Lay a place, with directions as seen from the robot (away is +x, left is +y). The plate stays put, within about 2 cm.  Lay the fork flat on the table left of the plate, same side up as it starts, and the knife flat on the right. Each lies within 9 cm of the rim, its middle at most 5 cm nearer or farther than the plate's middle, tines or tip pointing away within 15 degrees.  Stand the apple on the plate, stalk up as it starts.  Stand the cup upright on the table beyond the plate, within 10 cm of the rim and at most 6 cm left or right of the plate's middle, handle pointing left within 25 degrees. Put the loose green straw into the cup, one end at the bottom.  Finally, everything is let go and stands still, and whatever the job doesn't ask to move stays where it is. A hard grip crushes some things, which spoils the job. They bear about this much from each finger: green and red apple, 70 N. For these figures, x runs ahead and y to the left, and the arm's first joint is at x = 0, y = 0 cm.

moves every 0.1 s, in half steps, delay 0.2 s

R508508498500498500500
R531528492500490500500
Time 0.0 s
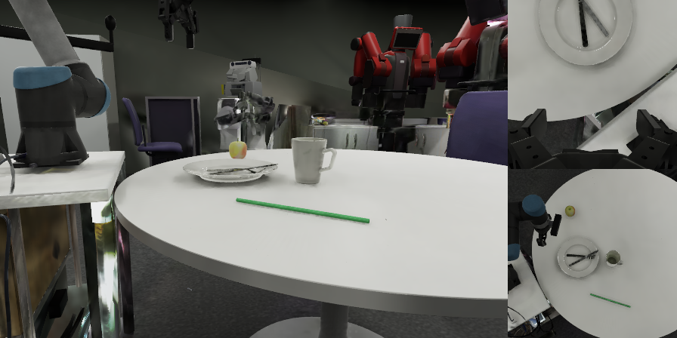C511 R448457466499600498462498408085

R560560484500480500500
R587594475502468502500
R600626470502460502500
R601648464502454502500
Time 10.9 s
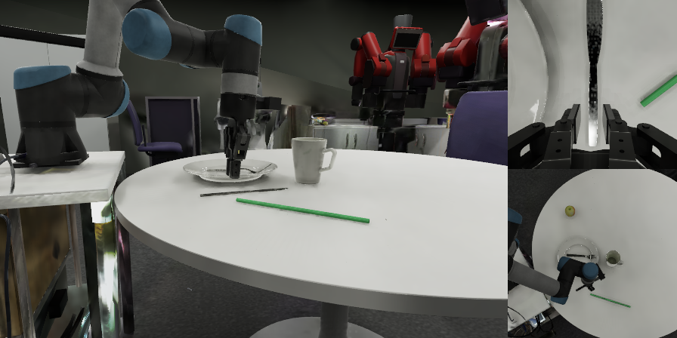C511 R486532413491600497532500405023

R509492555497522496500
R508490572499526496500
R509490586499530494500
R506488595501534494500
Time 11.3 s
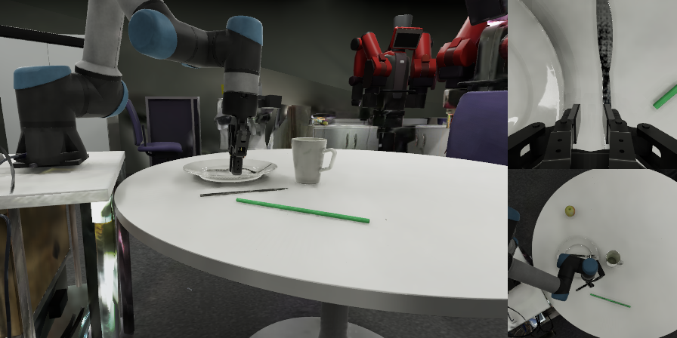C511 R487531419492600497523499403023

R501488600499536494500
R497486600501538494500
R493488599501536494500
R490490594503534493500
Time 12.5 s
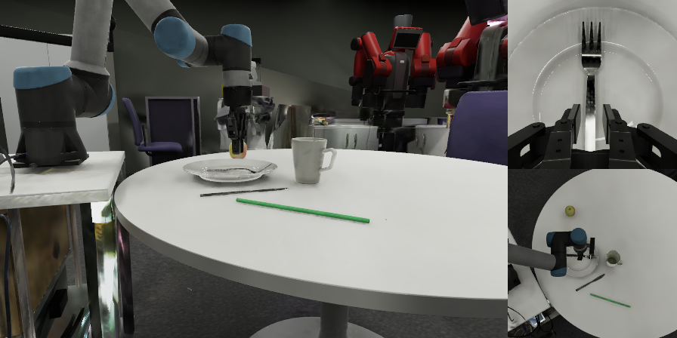C511 R486525457500600500474500403023

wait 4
R500514500500500500527
R502524500500500500527
R502534502500502502526
R502534502500502502514
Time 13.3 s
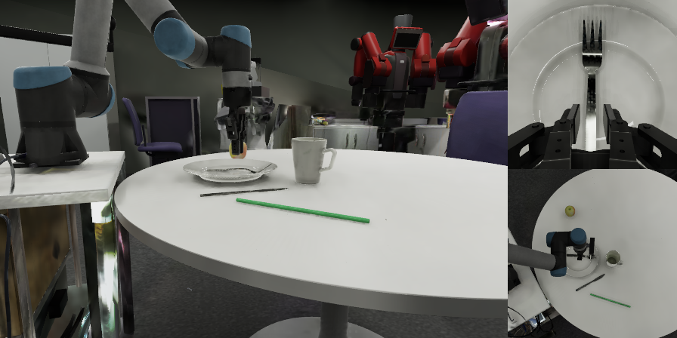C511 R486527457501600500474500403029

R500536502
R500536500
R498536500
R498528500
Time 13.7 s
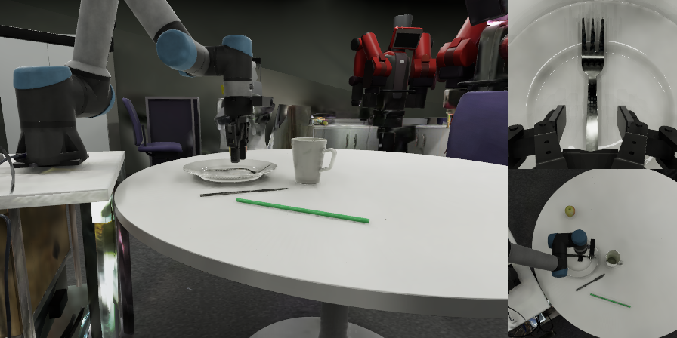C511 R487532457500600500473500404050

R498522500
R498518500
R498514500500500500460
R498508500500500500460
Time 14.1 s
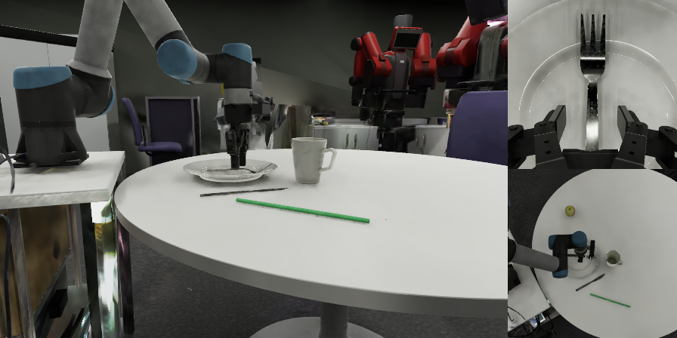C511 R487537457500600500473500404050

R498504500500500500460
R498502500500500502466
R500502500500500502480
R500500500500500500488
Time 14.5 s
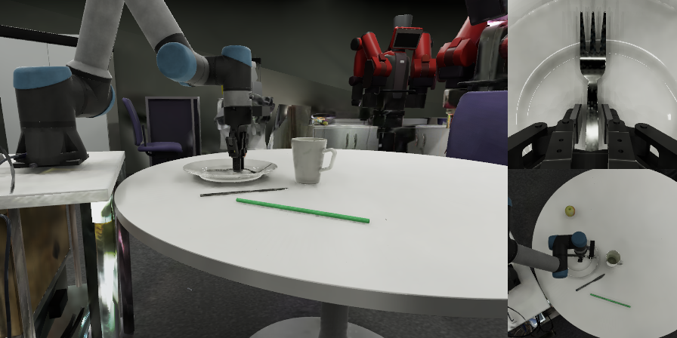C511 R487538457500600500473500404016

R500500500500500500488
R502504500500500498488
R502516500
R500518500
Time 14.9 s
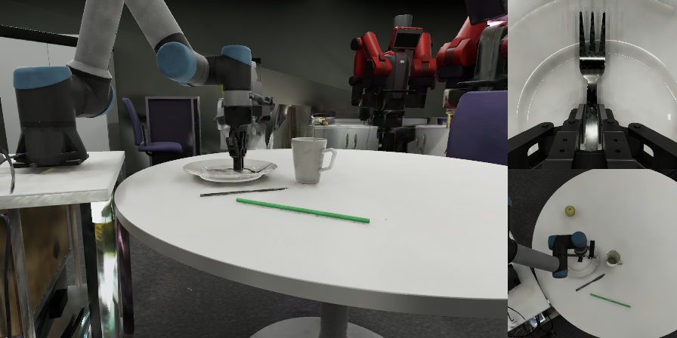C511 R487537457501600500473500404011

R498510500
R502516500
R504510497
R506514497
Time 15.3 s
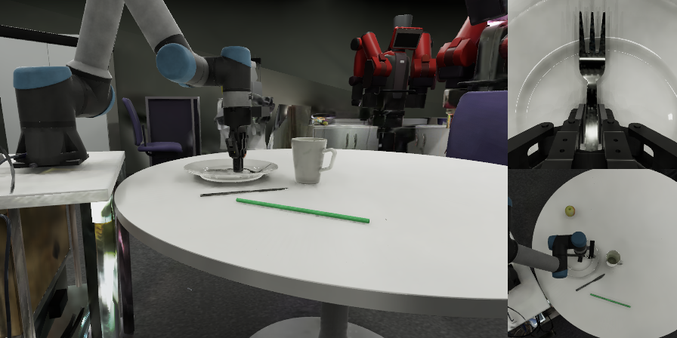C511 R486538458501600500473500404011

R504502497
R504494497
R500500500500500500490
R500500500500500500490
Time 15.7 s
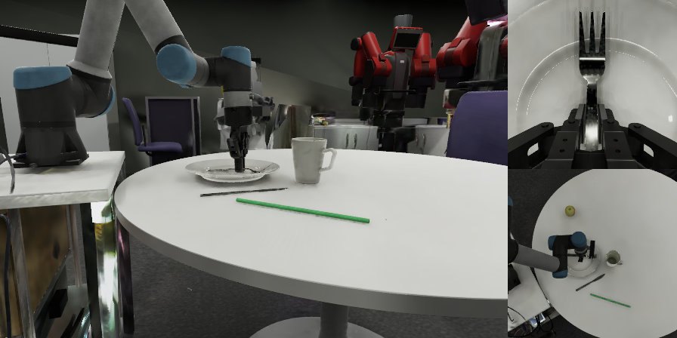C511 R488537457503600499473500404011

R510500498
R504494499
hold
hold
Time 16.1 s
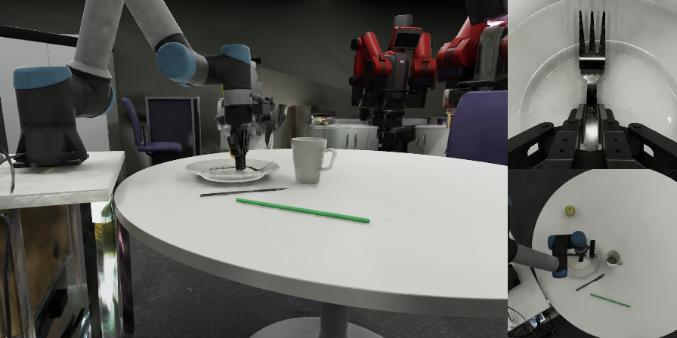C511 R488537458503600499473500404011

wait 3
R502482498
R500448498501500506490
R500432498502500508490
R500450500
R502482500
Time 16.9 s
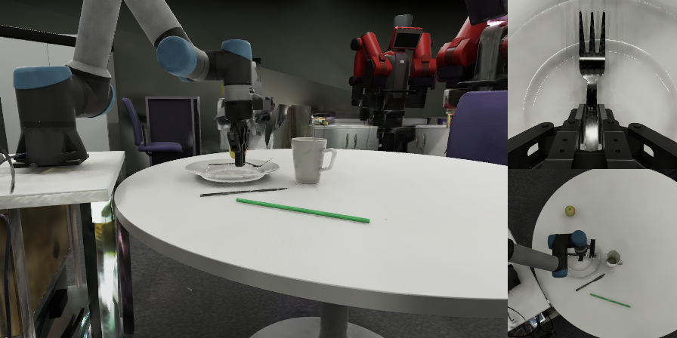C511 R488532458501600500473500404011

R502496500
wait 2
R494498524500490498490
R474500587500464498490
R441504658500434500490
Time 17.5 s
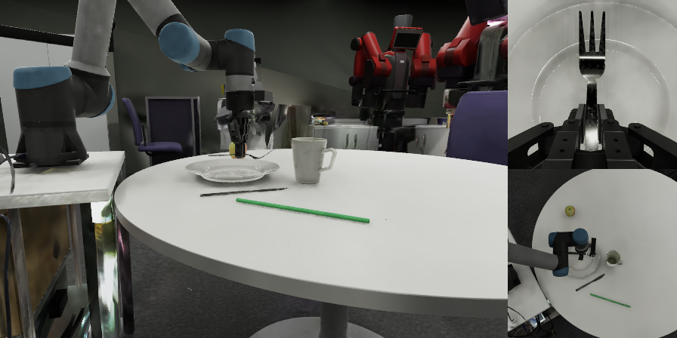C511 R488528458500600500474500404011

R411506701500414500490
R398506687500416500490
R418504630500438500490
R457502561500470500490
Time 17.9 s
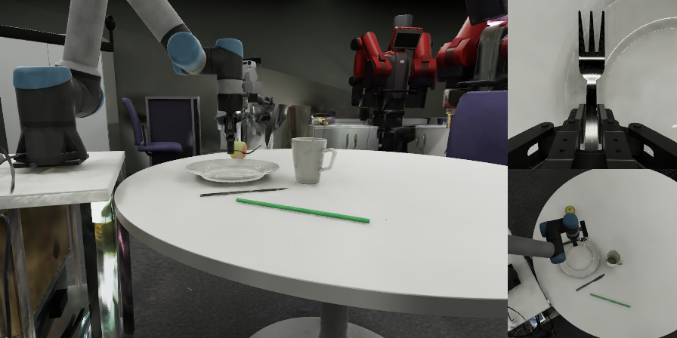C511 R477529484500600500512500401011

R487502515500492500490
hold
hold
hold
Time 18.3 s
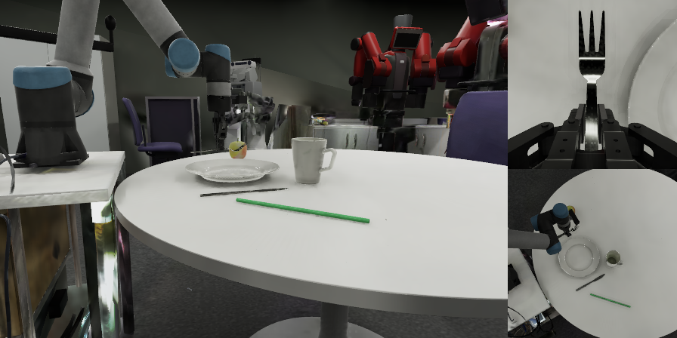C511 R470529496500600500532500405011

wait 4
R500510500
R500522500
R500534500
R500536500
R498536500
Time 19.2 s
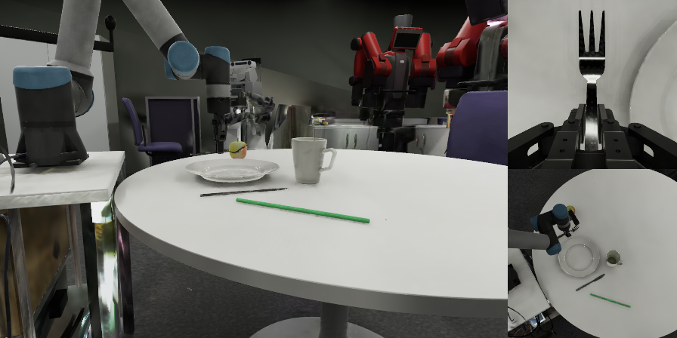C511 R470531496500600500532500405011

R498532500
R498524500
R498518500
R498518500
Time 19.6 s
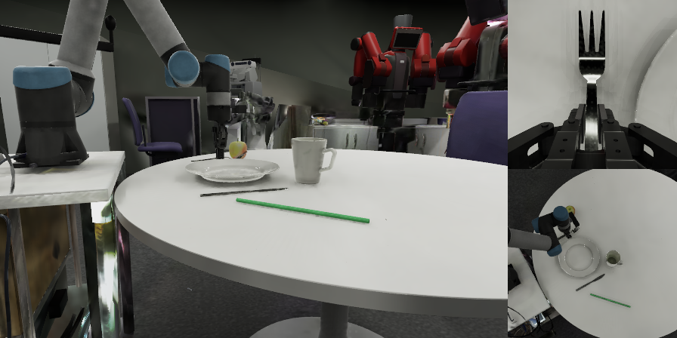C511 R470537496500600500532500405011

R498516500
R498510500
R498506500500500500514
R498504500500500500511
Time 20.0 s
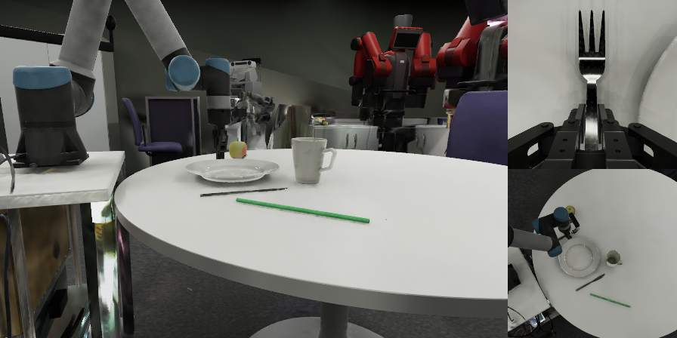C511 R470539496500600500532500405011

R498504500500500500511
R498504500
R498490500
R498478500
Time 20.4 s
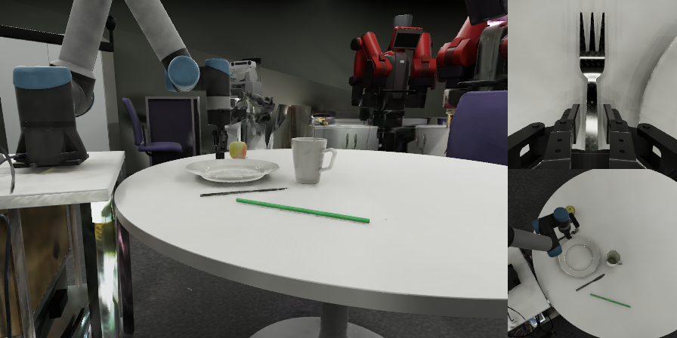C511 R470539496501600500532500405023

R500466500
R502466500
R504464501500500500540
R504464501500500500540
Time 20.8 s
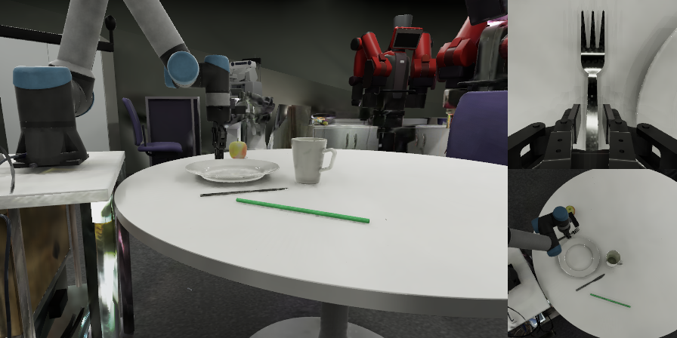C511 R469536496500600500532500405022

R506474501500500500540
R504486501500500498540
R504494501500500498538
R504496501500500498527
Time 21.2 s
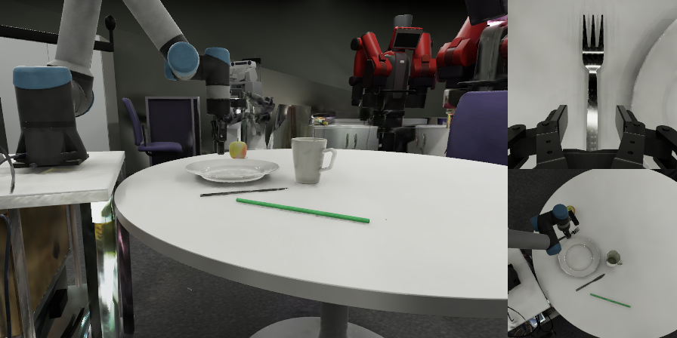C511 R469531496499600500532500405052

R504496499500500500516
R504496499
hold
hold
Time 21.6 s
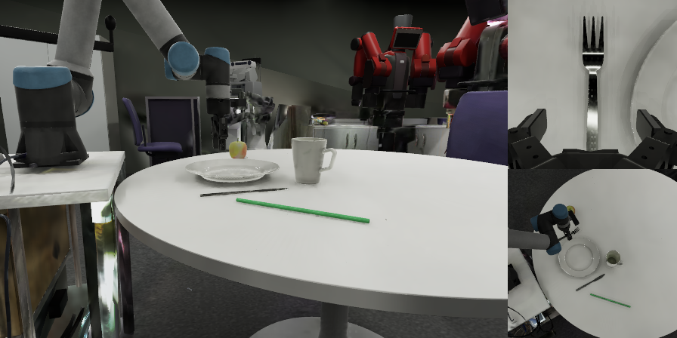C511 R469531496499600500532500405085

hold
R511494516500502500500
R534480557500508500500
R557462613500516500500
R566448660500522500500
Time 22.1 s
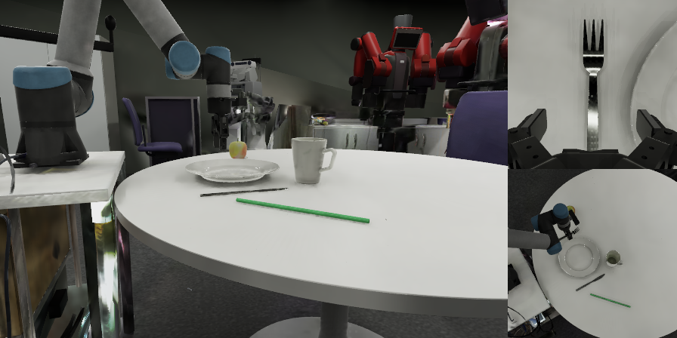C511 R471530498500600500531500405085

R554442683500522500500
R534446671500520500500
R514464622500514500500
R503486556500508502500
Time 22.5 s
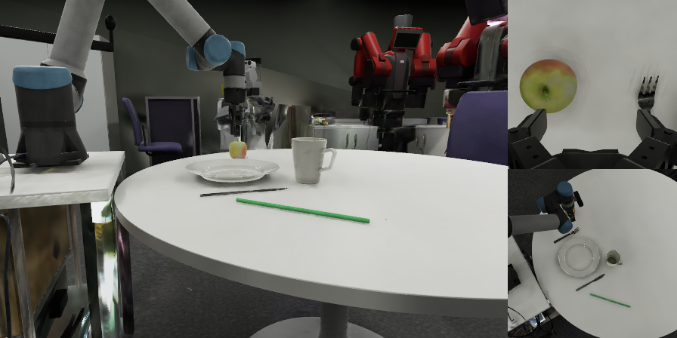C511 R481520525500600500519500402085

R499502515
R498506500
R498506500
R498504500
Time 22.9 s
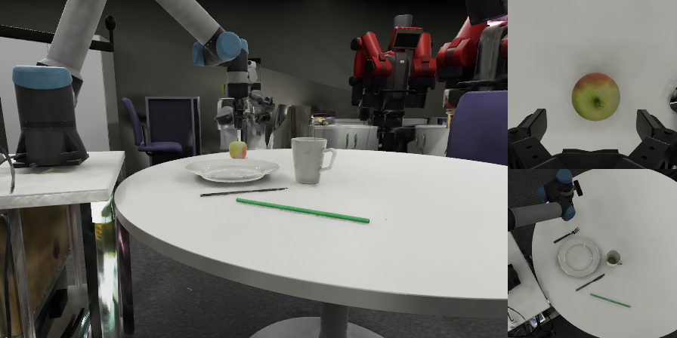C511 R483517536500600500515500401085

R498504500
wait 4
R500512498
R500524498
R499534496
R499534494
R496536493
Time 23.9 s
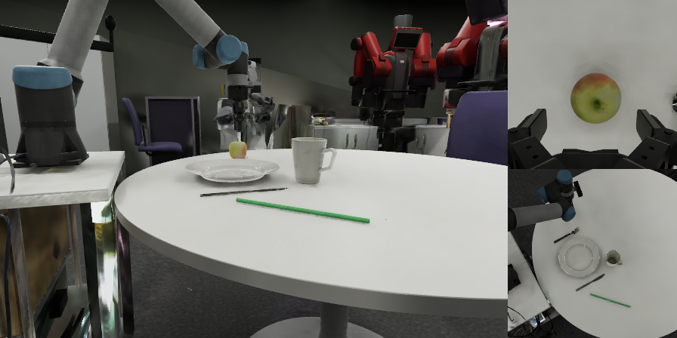C511 R482520536500600500515500401085

R496536493
R496536493
R499534494
R499536494
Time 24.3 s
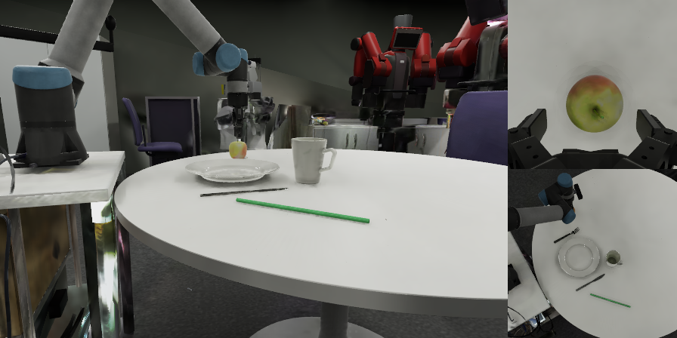C511 R482525536500600500515500401085

R499536496
R497536496
R499532496
R497526496
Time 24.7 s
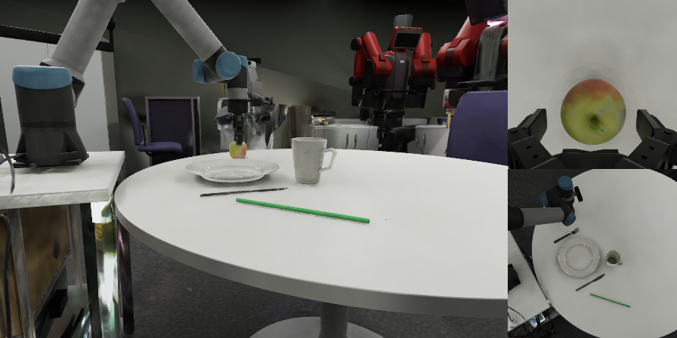C511 R482531535500600500515500401085

R497520496
R497518496
R497514496
R497510496
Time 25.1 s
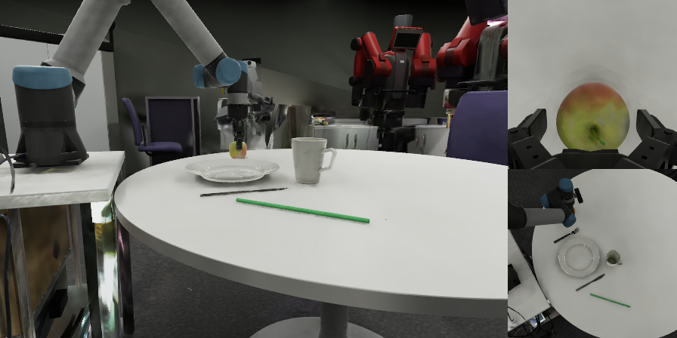C511 R482535535500600500515500401085

R497504496500498500460
R498502498500498500460
R500500498500500500460
R499500496500500500460
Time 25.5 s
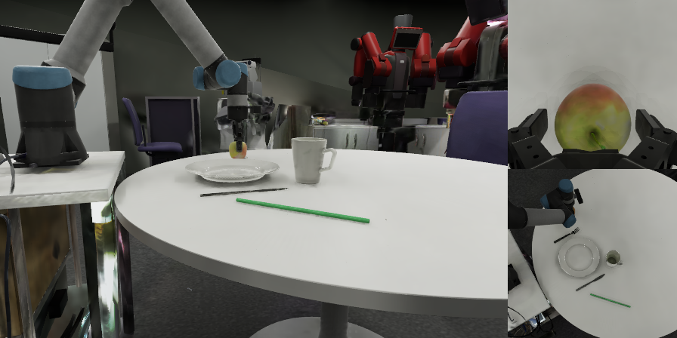C511 R482536535500600500515500401076

R500500498500500500460
R500500498500500500460
R498494498498500500460
R500490498
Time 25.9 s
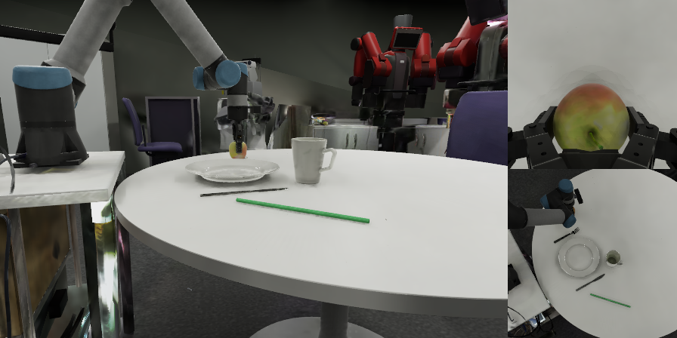C511 R482536535500600501515501401062

R500478498
R502468500
R502460500
R504460501
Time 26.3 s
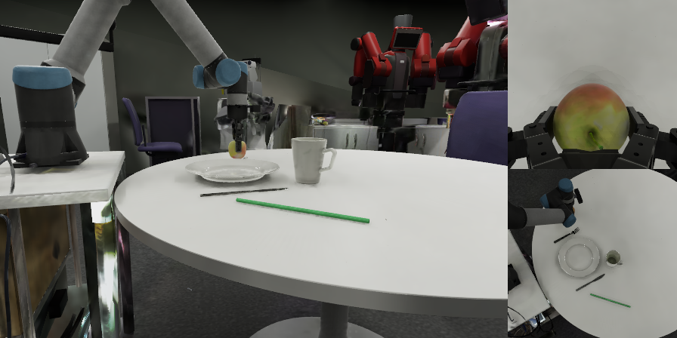C511 R482535535499600500515500401062

R504462501
R504472501
R504484501
R504492501
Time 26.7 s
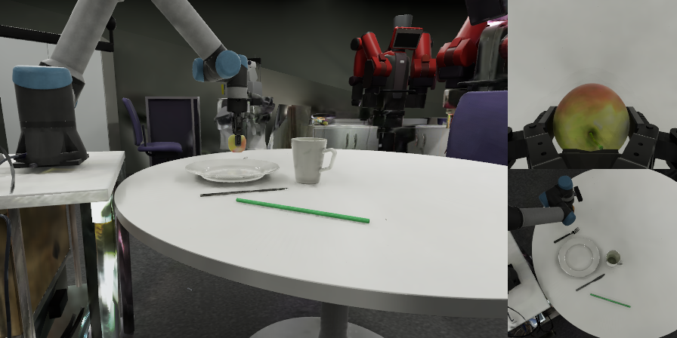C511 R481529535499600499515500401062

R504492501
R504492501
R504492501
R502494502
R502496500
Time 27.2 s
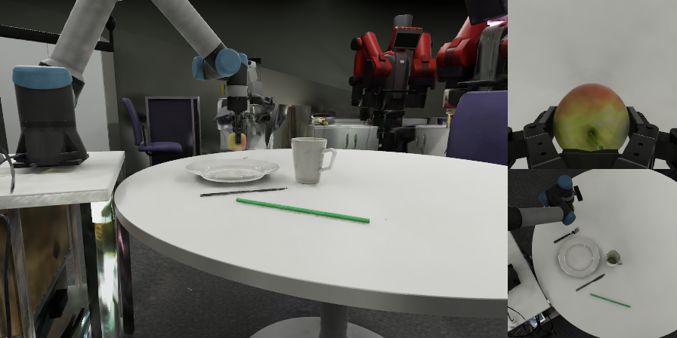C511 R482528535499600500515500401062

hold
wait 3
R506498480500508500490
R523494430500526500490
R541488357500550500490
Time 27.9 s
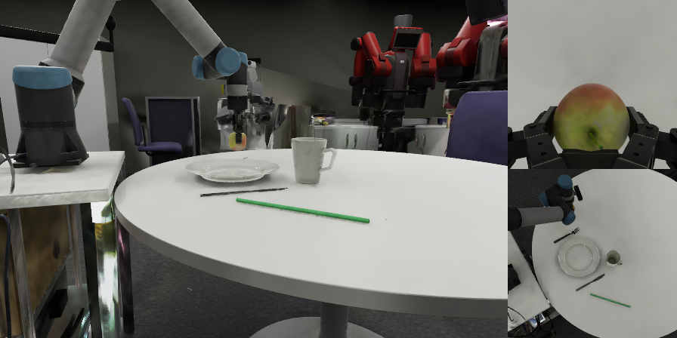C511 R482528535500600500515500401062

R547486291500574500490
R532484249500590500490
R507488236500598500490
R483490249500596500490
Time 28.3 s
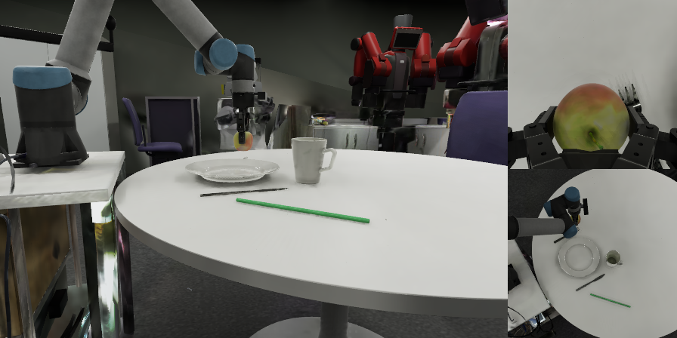C511 R489525508500600500482500402062

R465494283500588500460
R459498331500570500460
R465500395500546500460
R481502453500522500490
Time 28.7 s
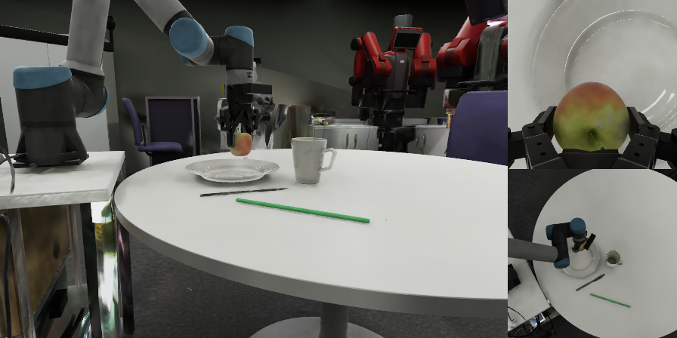C511 R486523466500600500432500427064

R492502489500506500490
R496504501500500500460
R496504501500500500460
R496504501500500500460
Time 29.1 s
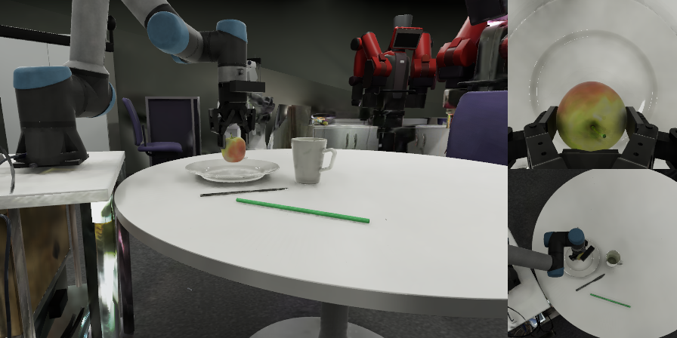C511 R483523456500600500422500437062

R496504501
R498504500
hold
hold
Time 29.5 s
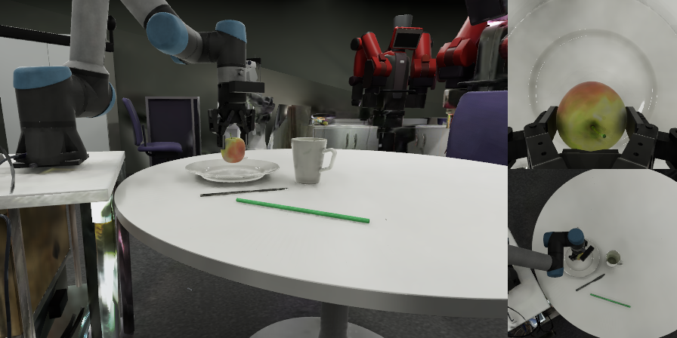C511 R483523456500600500422500437062

R498514500
R500526500
R500534500
R500534500
R498532500
R498522500
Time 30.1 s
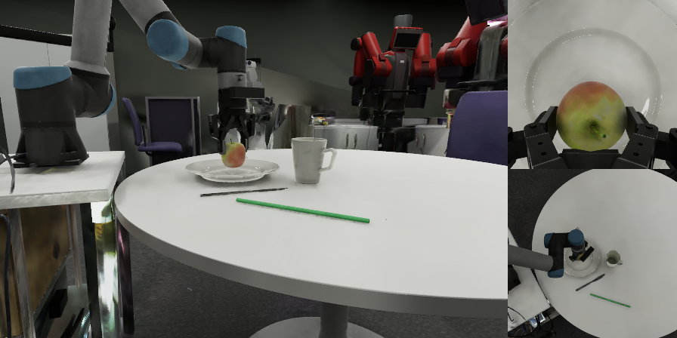C511 R483527456501600500422500437062

R498516500
R498516500
R498516500
R496516501
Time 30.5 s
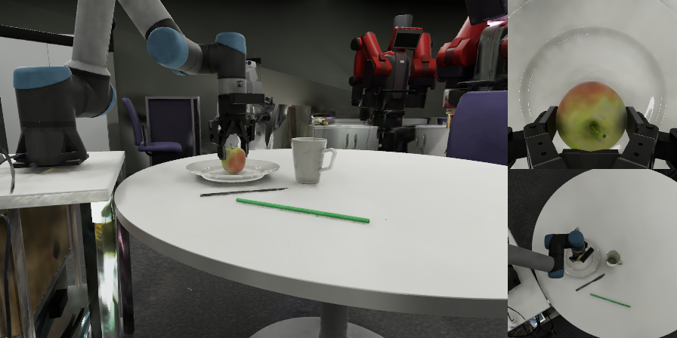C511 R483530456501600499422500437063

R496514501501500504522
R494514499501500504522
R500500500500500500522
R500500500500500500517
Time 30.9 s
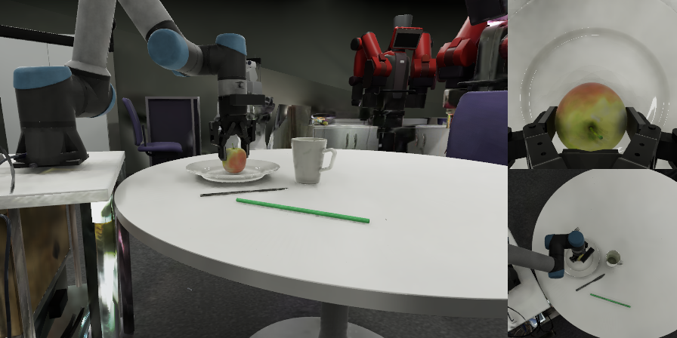C511 R484530456502600499422501437065

R504484501499500496506
R498494500
hold
hold
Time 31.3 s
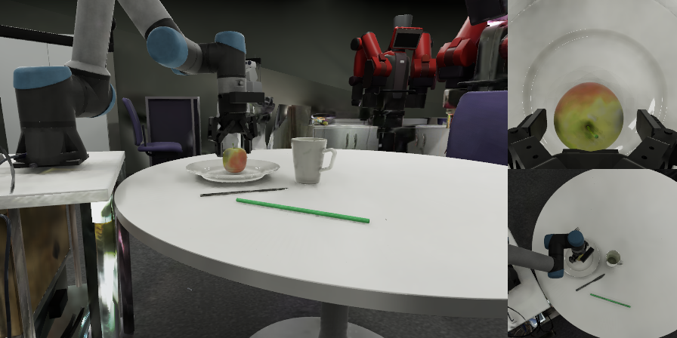C511 R484530456502600499422501437085

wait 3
R500486500
R500462500
R500450500
R502464500
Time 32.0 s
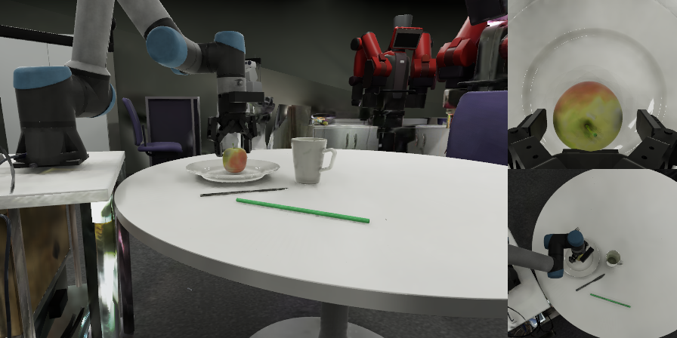C511 R484528456502600499422501437085

R504486499
R504496499
R504498499
R504498499
